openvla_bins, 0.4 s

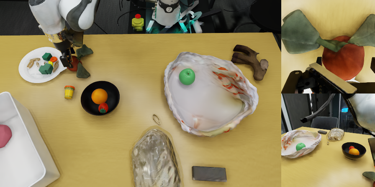R -335 -162 943, 2 47 88, 7 88 -47, 82. Camera 818, 0 -47 -88

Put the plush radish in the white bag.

128 131 135 128 128 128 247
